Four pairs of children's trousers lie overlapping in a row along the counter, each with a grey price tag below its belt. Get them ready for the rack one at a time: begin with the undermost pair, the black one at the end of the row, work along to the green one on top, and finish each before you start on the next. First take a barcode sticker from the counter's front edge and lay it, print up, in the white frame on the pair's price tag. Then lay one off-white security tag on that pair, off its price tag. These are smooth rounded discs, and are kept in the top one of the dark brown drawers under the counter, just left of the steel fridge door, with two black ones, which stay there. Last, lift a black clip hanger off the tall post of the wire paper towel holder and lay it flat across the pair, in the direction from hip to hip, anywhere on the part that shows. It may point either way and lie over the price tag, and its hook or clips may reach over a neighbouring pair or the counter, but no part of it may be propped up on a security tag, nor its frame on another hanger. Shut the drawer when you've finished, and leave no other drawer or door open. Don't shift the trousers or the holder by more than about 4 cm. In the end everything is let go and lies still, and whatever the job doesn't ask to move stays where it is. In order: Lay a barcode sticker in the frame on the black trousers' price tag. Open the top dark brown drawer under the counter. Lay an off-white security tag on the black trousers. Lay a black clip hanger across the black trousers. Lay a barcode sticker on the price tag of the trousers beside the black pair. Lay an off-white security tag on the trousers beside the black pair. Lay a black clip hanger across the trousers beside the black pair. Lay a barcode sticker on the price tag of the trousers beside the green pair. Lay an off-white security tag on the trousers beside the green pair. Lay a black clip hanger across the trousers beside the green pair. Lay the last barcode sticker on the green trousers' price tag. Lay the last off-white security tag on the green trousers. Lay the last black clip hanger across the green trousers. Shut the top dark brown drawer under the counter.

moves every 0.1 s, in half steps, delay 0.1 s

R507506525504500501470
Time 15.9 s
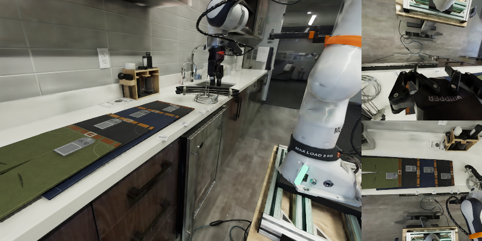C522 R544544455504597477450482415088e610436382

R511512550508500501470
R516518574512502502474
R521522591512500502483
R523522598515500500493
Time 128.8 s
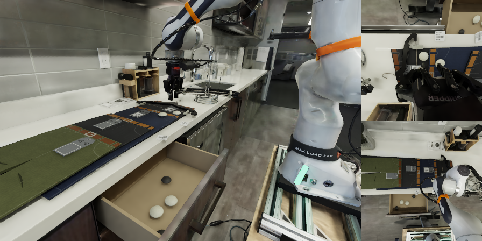C522 R495560467499600502447501415046e576444391

R578470546505492512500
R576470545506492513500
R575470547506490513500
R575470547506490513500
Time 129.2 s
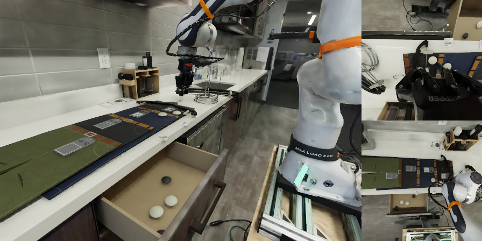C522 R508556474496600503448500414046e585441392

R577470550506492513500
R576468552506492513500
R575468553508492513500
R575468553508492513500
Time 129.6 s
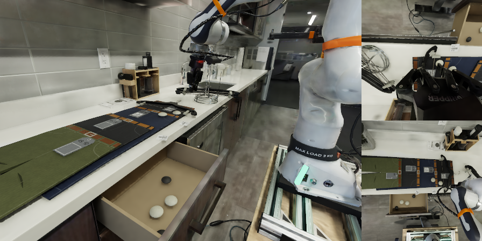C522 R520553480492600504450499414046e594439392

R575468553508492513500
R575468553508492513500
R575466555509492511500
R574466559509492511500
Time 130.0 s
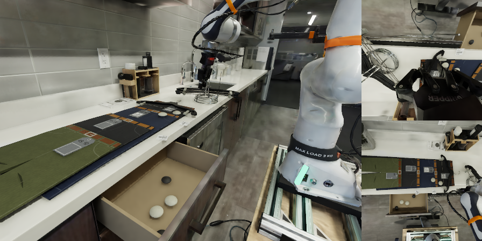C522 R533549487488599505451498413046e602438392

R572468563509492511500
R571470567509492511500
R568472570509492511500
R562472574509492511500
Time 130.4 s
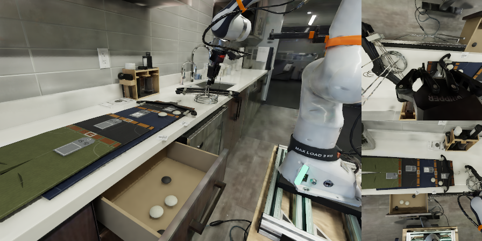C522 R545546495484598507453499412046e608438391

R558470581509494511500
R553470590509494511500
R553472599509494511500
R551478604510494509500
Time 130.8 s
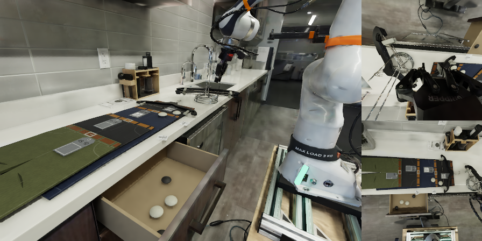C522 R555543503479597509455498411046e610438392

R551482609508494507500
R548486612507494504500
R545488615508494502500
R541492620508494501500
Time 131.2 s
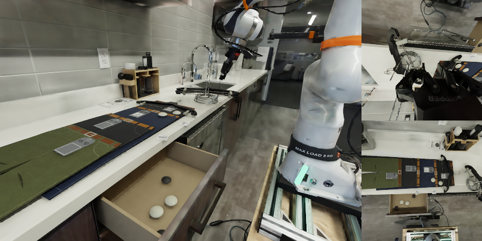C522 R564541514472595511456497410046e604439396

R538494623508492501500
R538498623508492501500
R538500625508492502500
R533502620508492502500
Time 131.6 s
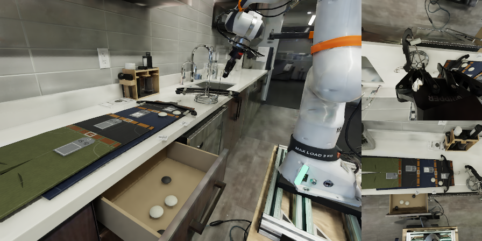C522 R571540526470594512457498410046e594443403

R527504612508492502500
R519506598506492502500
R507506576506492502500
R503504568506492502500
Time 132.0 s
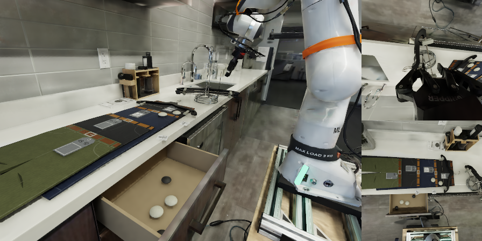C522 R577540537468594513457498410046e588448412

R501504561505492504500
R500502559505494504500
R501502555505494504500
R502504553505494504500
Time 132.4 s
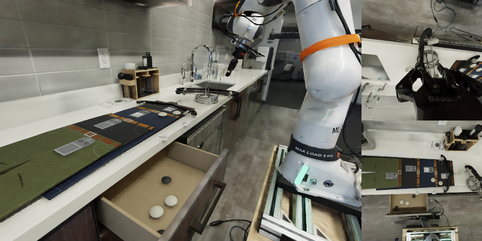C522 R579540542468594513458499409046e586451417

R499504550505494506500
R499504550506494506500
R499504550506494506500
R497506543505494504500
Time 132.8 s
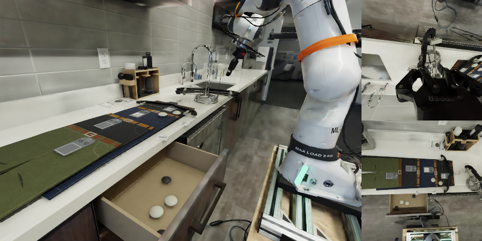C522 R580540545468594513458499409046e586453419

R494506538505494504500
R492506533505494504500
R490504530505494504500
R489504528505494504500
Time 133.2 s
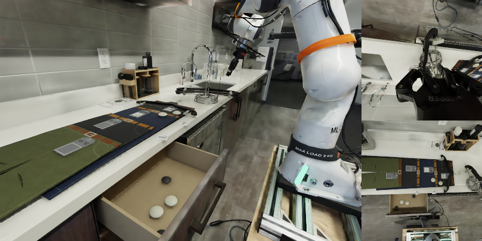C522 R581540547468594514458499409046e586454421

R491504529505494504500
R494506525503494503500
R496506518
R499504510
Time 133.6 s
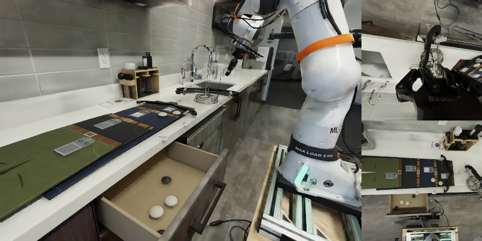C522 R580540549466593514460500408046e586455423

R499500504
R498496499
R499496497
R499496496
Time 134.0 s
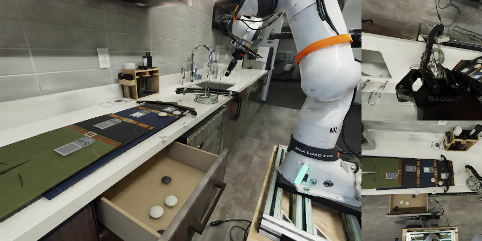C522 R579541551466593514461500408046e585457424

R499498496
R500498494
R500498494
R500498494
R500498494
R500498494
R502522492497502495500
R504546489497504491500
R507570485494506486500
R508586488493506481500
R511594493494508479500
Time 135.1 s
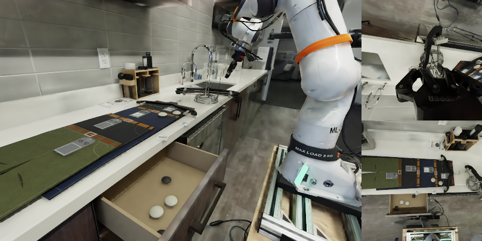C522 R579545549466593512461498408046e584457425

R511596497497508478500
R512596502498506480500
R513592504500506485500
R513574506502504488500
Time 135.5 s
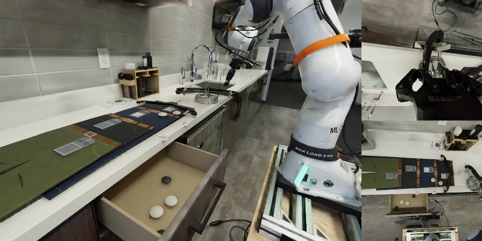C522 R579558547472596510459497409046e581460427

R512556510503504490500
R509534511504504495500
R508518513503504497500
R506510513505504497500
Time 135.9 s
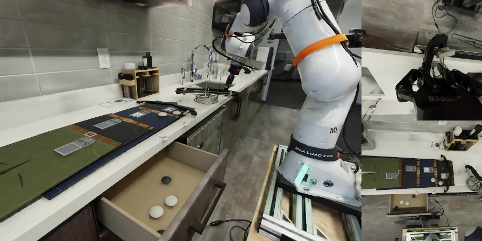C522 R580565546475597509459498409046e579463428

R506508513505502497500
R505508512
R505508512
R503508509503502497460
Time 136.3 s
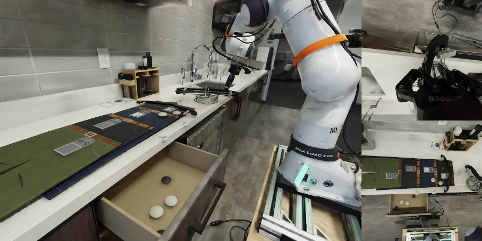C522 R580566547476597510458499409046e579463429

R502508507503502499460
R501506503501502498462
R501504503500502500472
R500502500500500500481
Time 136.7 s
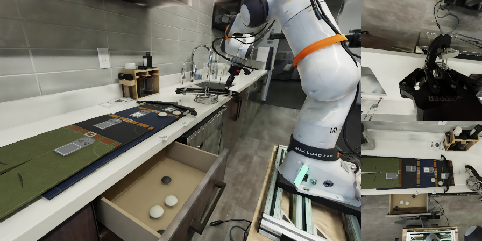C522 R581566548477597511458500409024e579463429

R500502500500500500481
R500502500500500500481
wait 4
R500464500
R500426500
R500388500
R501358496
R499380489
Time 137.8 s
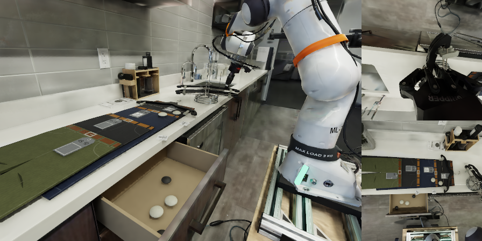C522 R581561550476596513457502410023e580462428

R499416483
R502456482494500498490
R502480480493500496490
R504488482493498496490
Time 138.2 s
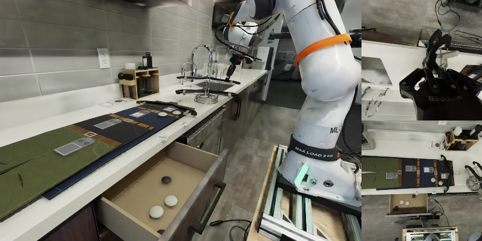C522 R580549550474596514457502410023e583458425

R504488482493498496490
R502486486495498496490
R502484492
R499486496
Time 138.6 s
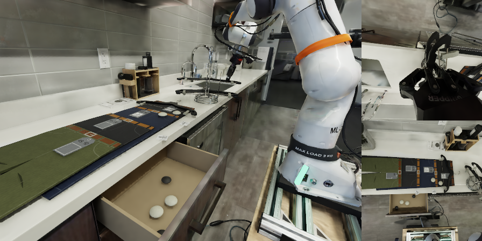C522 R581549548476597511458500409023e583458425

R498490499
R500494500
hold
hold
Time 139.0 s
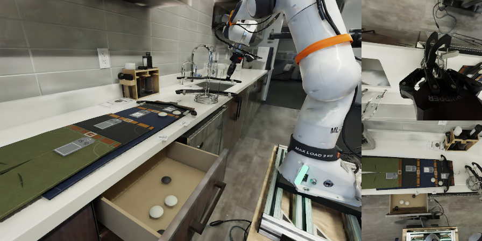C522 R581548548476597511458500409023e583457424

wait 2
R500456500
R500408500
R499364502
R497338501
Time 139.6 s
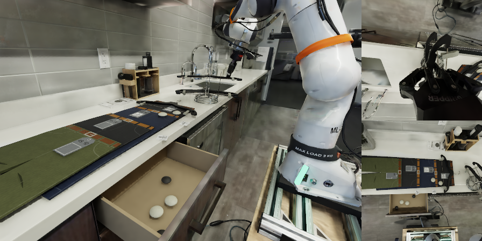C522 R581542548477597510458500409023e584456423

R498334499
R498340499
R497348503
R498352506
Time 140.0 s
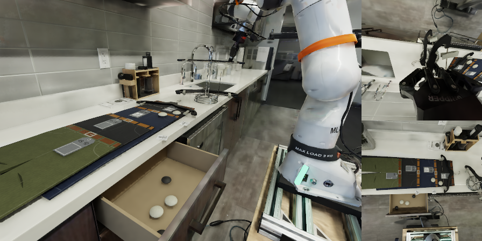C522 R581516547476596511458500409023e588452420

R493356502
R486360498
R466398481501502496490
R449438469501504496490
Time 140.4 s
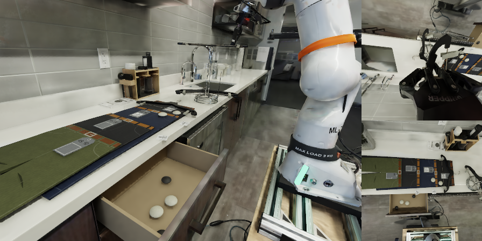C522 R581493545475596511457499410023e591451419

R433480453499504497490
R423504440498504499490
R419518430
R420522428503504505490
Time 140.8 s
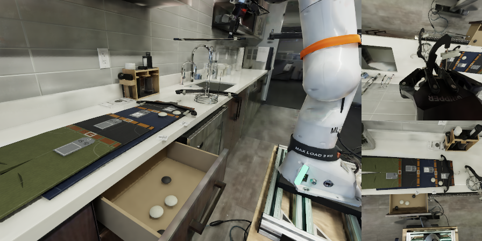C522 R573486538480597511455501411023e591448414

R423526425502504507490
R422528423503504509490
R422534421503502511490
R420540422503502509490
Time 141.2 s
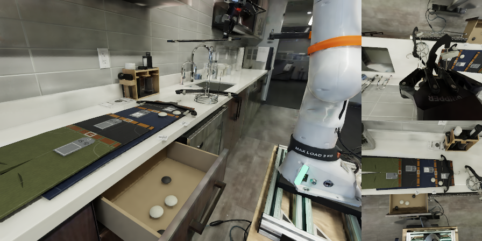C522 R564488529482598511451501413023e594443404

R420544422503502509490
R422548423503502509490
R423552425503502509490
R427554426504502508490
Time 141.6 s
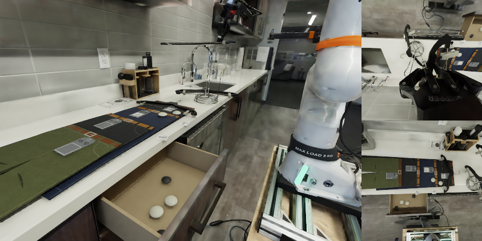C522 R554493519481598512449500414023e601439396

R428556429504504508490
R430558429504504508490
R430558429504504508490
R432558430504502508490
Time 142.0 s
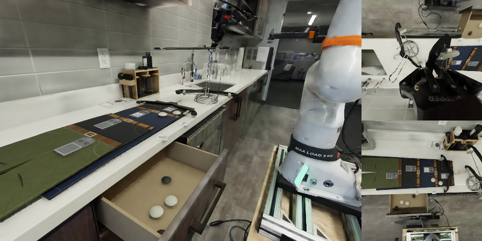C522 R545501509481597512446500416023e607438391

R432556430505502506490
R434556431505504506490
R433554433505504506490
R433554433505504506490
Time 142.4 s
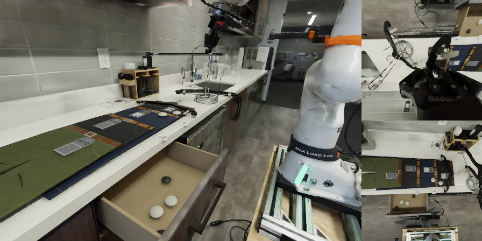C522 R536509500481597512444500417023e610437388

R435554433505504506490
R437554434505504506490
R437556434505504506490
R437556434505504506490
